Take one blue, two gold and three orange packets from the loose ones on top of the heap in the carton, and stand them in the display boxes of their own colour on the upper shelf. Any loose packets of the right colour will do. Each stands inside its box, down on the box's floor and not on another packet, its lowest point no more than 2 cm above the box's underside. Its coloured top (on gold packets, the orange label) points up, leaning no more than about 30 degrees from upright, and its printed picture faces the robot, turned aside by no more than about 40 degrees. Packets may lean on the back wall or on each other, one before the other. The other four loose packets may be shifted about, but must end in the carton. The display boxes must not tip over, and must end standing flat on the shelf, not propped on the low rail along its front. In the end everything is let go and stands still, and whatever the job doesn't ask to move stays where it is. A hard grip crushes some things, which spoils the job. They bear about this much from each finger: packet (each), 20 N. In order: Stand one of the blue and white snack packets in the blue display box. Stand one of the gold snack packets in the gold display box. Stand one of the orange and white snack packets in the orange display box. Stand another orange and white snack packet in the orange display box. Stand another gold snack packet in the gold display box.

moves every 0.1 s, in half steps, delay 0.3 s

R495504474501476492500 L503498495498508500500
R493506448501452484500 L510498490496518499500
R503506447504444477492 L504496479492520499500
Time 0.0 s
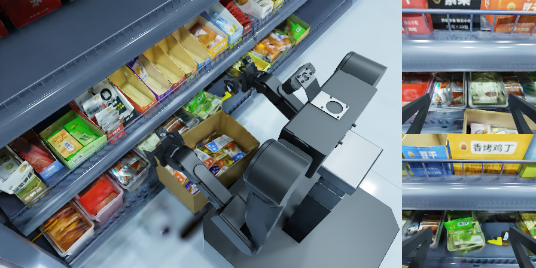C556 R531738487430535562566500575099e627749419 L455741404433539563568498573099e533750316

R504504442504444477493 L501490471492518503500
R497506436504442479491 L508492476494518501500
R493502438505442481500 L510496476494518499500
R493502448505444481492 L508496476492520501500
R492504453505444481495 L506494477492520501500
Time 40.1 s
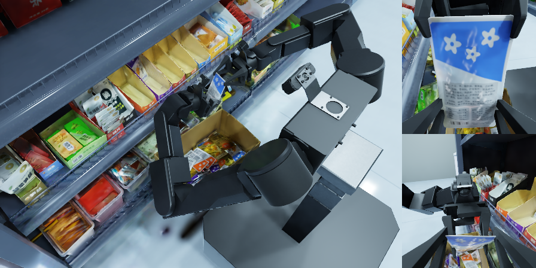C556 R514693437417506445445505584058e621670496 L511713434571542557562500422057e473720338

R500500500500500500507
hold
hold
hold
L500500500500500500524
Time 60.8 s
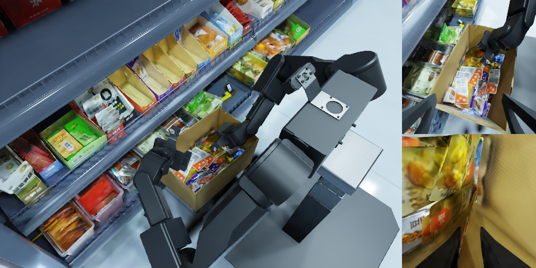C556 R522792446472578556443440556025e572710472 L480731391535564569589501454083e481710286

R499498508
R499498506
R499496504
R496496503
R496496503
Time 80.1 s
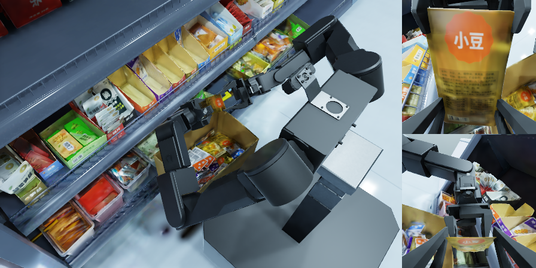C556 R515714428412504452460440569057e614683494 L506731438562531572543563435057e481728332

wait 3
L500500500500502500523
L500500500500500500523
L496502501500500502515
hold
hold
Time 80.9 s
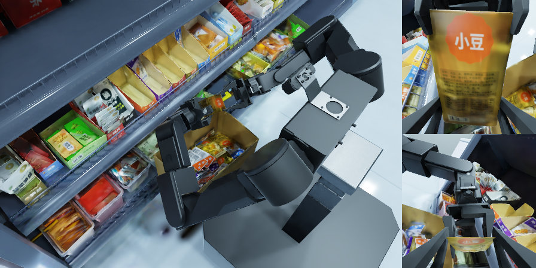C556 R515714428412504452460440569056e614683494 L505730438562531572543563435071e481728332

hold
hold
L477488472
L449476444
R500474514489520496500 L443482433489488498500
R501448530479540494500 L457484441482478493500
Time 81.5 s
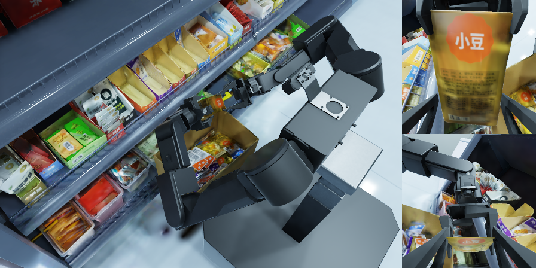C556 R515714428412504452460440569056e614683494 L505730437563531571543562435079e481728331

R512424520473540497500 L483486450483478487500e514506453
R520424511471538497500 L491502449479480485500e502488441
R512426524473542497500 L473514440472480493500
R507432525471540497500 L471514438474478488500
R492434534471538499500e474530492 L477514441474478488500
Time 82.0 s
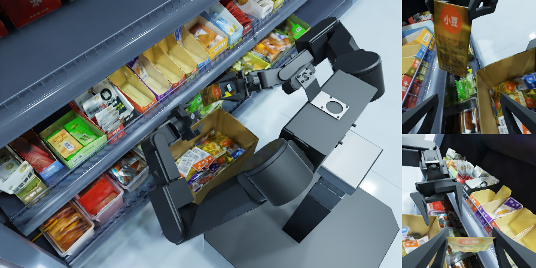C556 R513706438402505480480451585056e616684493 L494727424555536575557549434079e480725319

R479442542469536499500e462530493 L483514440472480489500e483448428
R468452561474536501500 L487510437474482490500
R459462566480530500500 L489508439474484490500
R449472566490520500500 L491510441474484488505
R444476573498516502500 L490508441474482488505
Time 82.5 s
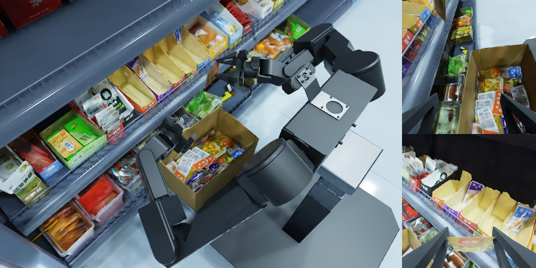C556 R511694452402511519516474595056e612688492 L484728410543549576575527440079e475715303

R443492569500510502500e487502498 L490508441476482488500
R440496563e487508496 L491508441476482488500
R463498545 L504506465484492491500
R488502524 L516504485
L520500500
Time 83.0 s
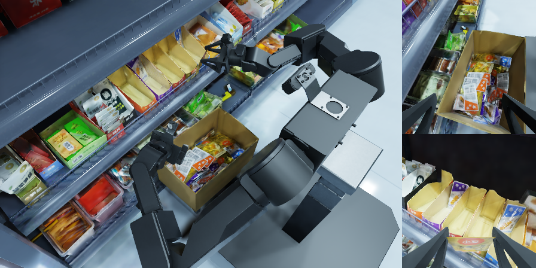C556 R499690466405514529527481595056e605688492 L477730397534561571588505453083e473703290

L519496503
L517496503
L515498503
L513500502
L511500502
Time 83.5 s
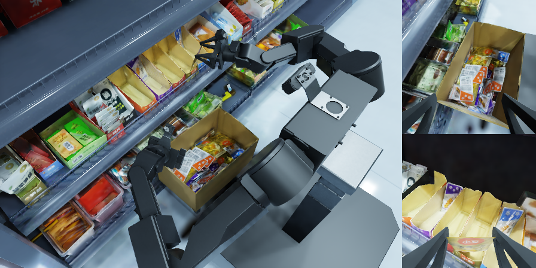C556 R495690470406514532529481594056e604689492 L476731393533565568589501455083e473699286

L506502501
hold
hold
hold
hold
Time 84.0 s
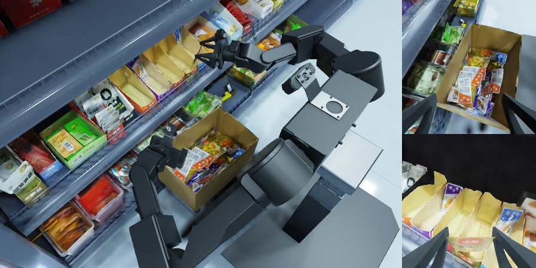C556 R495690470406514532529481594056e604689492 L477730393535564568589501454083e473699286

R490498510
R477496520500498500500
R471508532497500496500
R470508538497502496500
R473514533497502494500
R475524531495504493500
R473524529492504491500
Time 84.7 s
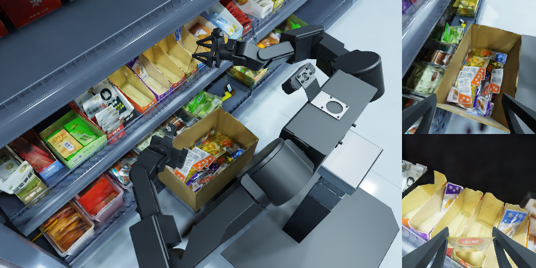C556 R492691472406515529526482595056e603689492 L477730393535564568589501454083e473699286

R469520530492502489500
R460508540490502490500
R456498550490504488500
R453492555490504488500
R453492555490504488500e465488498
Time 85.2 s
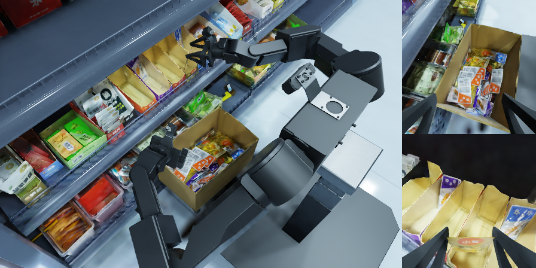C556 R486697478407524527525487596056e600688492 L478730393535564568589501454083e473699286

R453494557490504488500e463490496
R453498555488504488500
R455496557487508486500
R457494556490510488500
R470494536495508493500
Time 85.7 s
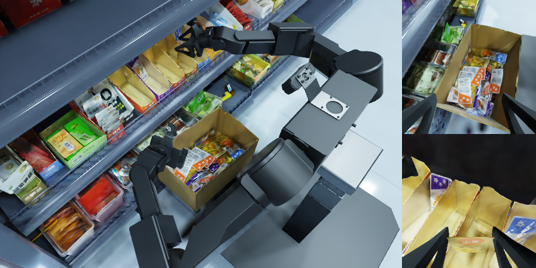C556 R475697487410537523523494597056e593685492 L478730393535564568589501454083e473699286

R477500530492514491500
R478504526490520490500
R481498518495514495500
R482498511497514494500
R487506521494520491500
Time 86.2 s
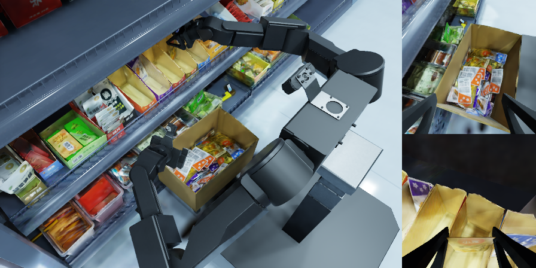C556 R468698496416548528531499595056e584681491 L478730393535564568589501454083e473699286

R480500516494518491500
R485498507499508494500
R490500510501508496500
R493506518499514492500
R486504515497514492500
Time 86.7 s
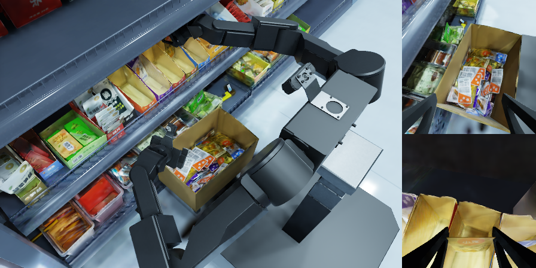C556 R464698499423554535543503590056e576680488 L478730393535564568589501454083e473699286

R483498509499512494500
R490500512499510494500
R494500509501506496500
R497498509
R499498504
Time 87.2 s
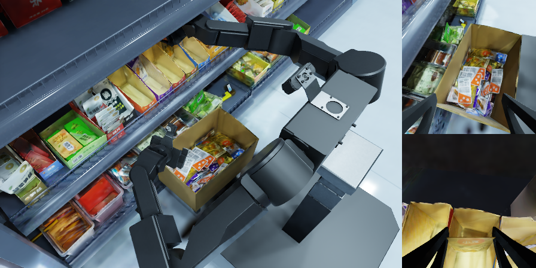C556 R462699501429558540552504585056e571678486 L478730393535564568589501454083e473699286

R498496502
R498496502
R498496502
hold
hold
hold
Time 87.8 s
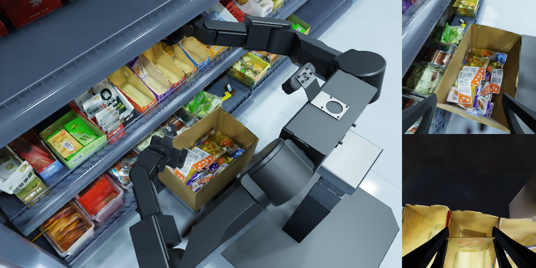C556 R461699502431559542554503584056e570677486 L478730393535564568589501454083e473699286

hold
hold
R500500500500500500514
R500500500500500500513
R500500500500500500509
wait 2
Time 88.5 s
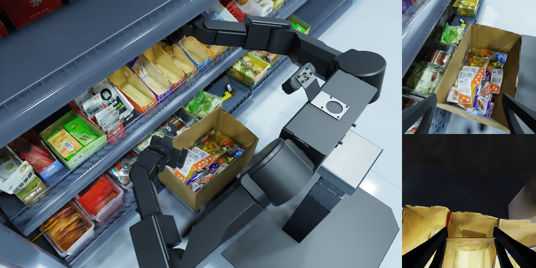C556 R461699502431559542554503584063e569677486 L478730393535564568589501454083e473699286

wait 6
R512490490505504507500
R524478477510508512500
R541480446513504516500
R559490431515502518500
R581510417515502516500
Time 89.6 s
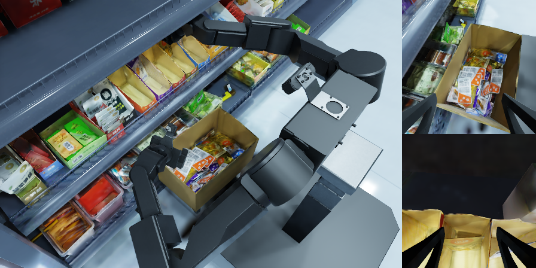C556 R463697504432556548558502581067e570678486 L478730393535564568589501454083e473699286

R589512405515502518500
R591510393513496518500e537546502
R593514392513494514500e528540499
R599526403505486505500
R600530411502474498500
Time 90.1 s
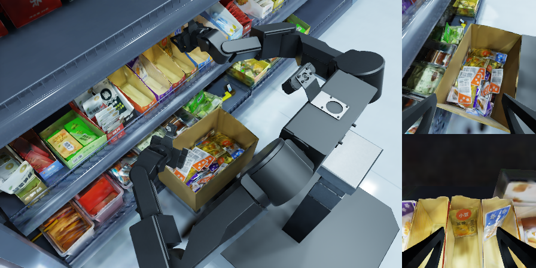C556 R478691490430534563567500575067e576683487 L478730393535564568589501454083e473699286

R611532427494462489500
R614540433489452482500e653544517
R614542445486450476500e671536512
R605540451485450472500
R584538461492454469500
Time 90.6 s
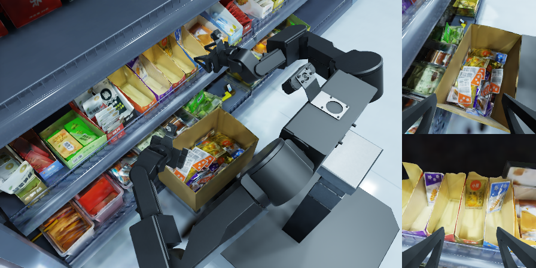C556 R500696469419532549551495586067e590687490 L478730393535564568589501454083e473699286

R571546465496458464500
R549566465498462456500
R536572473502466453500
R518580476505468450495e474494505
R506590489509474448495e450506503
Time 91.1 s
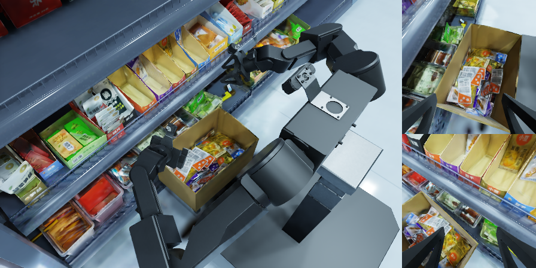C556 R519710456421561509507495600067e619687492 L478730393535564568589501454083e473699286

R494590477507472450495
R493588475507470450495
R498590478507472446495
R498592480509472446495
R496592478509472448495
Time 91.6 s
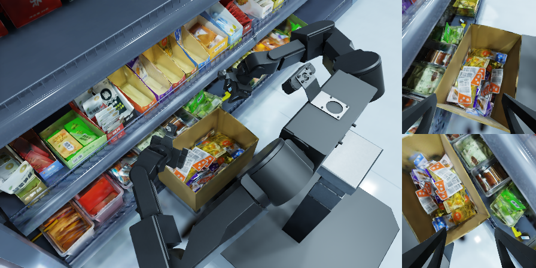C556 R524731448456589494473493596061e610685493 L478730393535564568589501454083e473699286

R498594478509472446495
R501606482507474448495e380494466
R500614486508476452495e379496457
R505614505511482461495
R507612505507490470500
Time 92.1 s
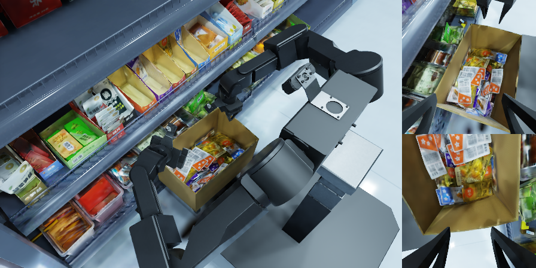C556 R525754440503600495446506584051e586688489 L478730393535564568589501454083e473699286

R516614509503498483500
R524622508500502490500e469542465
R528618509499502492500e476540468
R523612516501500492500
R515572505
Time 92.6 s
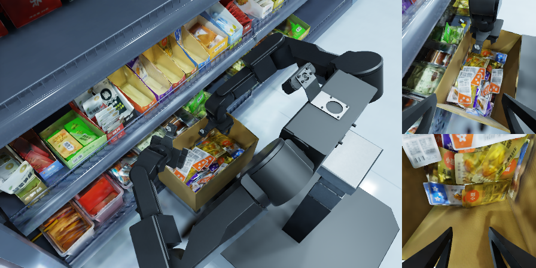C556 R524779440525597503437514576046e567692479 L478730393535564568589501454083e473699286

R518536501501504494500
R509508496
R507504495
R505504495
R505504495
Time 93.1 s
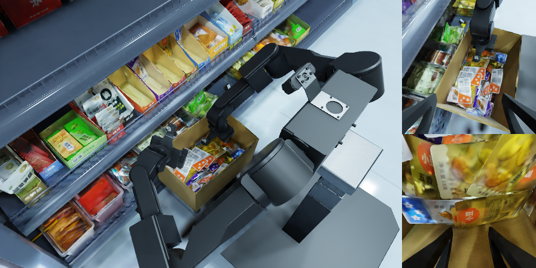C556 R527795442529596503438516577046e563699474 L478730393535564568589501454083e473699286

R505504495
R506504497
R508504497
R506504497
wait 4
R498506498498502502500
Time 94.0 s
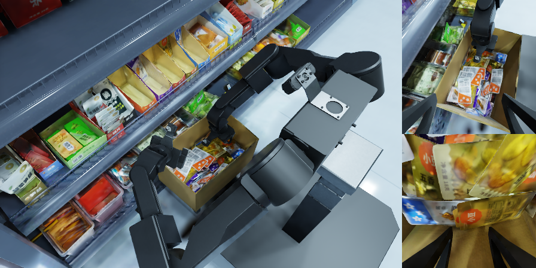C556 R528796442529596503438516577046e563699474 L478730393535564568589501454083e473699286

R496512499497504505500
R498512500497504505500
R495510505499504504500
R493510505499504504500
R494510509
R497510509
R495510507500502502500
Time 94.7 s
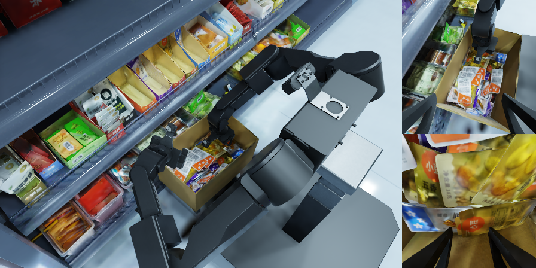C556 R527798440526596500439517577046e564700473 L478730393535564568589501454083e473699286

R497512505
R497512505
R494512501
R492512499
R493512497
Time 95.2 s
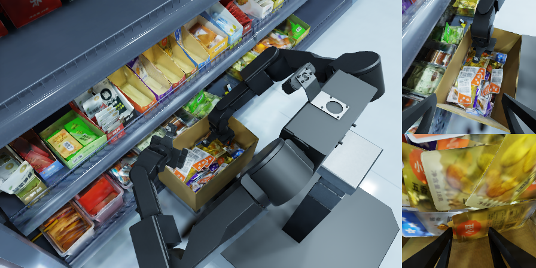C556 R527801442526597499440517578046e564702473 L478730393535564568589501454083e473699286

R496512499
R500500500
R500500500
R500498500
R500498498
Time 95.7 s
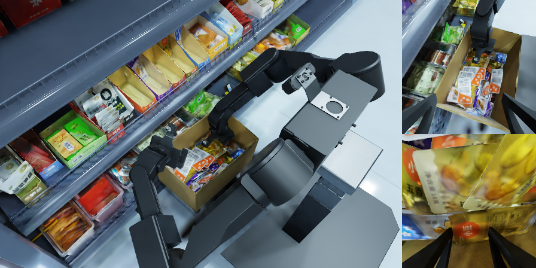C556 R527802442526597499440517578046e564702472 L478730393535564568589501454083e473699286

R502496500
R502494502
R504494501
R502494502
R502494502
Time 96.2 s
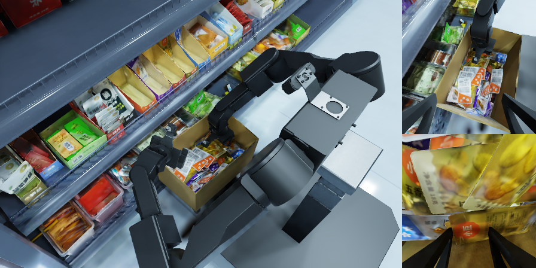C556 R527802442526597499441517579046e564702472 L478730393535564568589501454083e473699286

R502494502
R501496504
R499498506
R497498509
R494500511
R494498509
